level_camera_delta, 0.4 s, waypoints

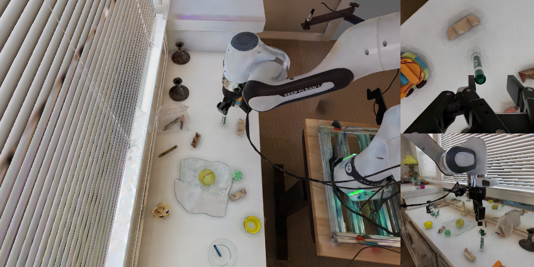R 108 824 525, -2 100 5, -64 2 -77, 45. Camera 989, 0 89 45, 100 0 0

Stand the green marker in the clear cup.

R496512517495498498501
